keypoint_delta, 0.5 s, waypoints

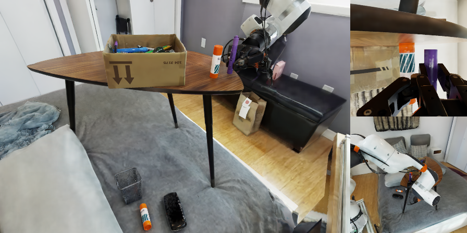R 198 230 607, -69 29 -67, 69 -3 -72, 17. Camera 275, 2 60 80, 100 -2 0

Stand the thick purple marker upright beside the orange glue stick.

R495507501510502491486504516
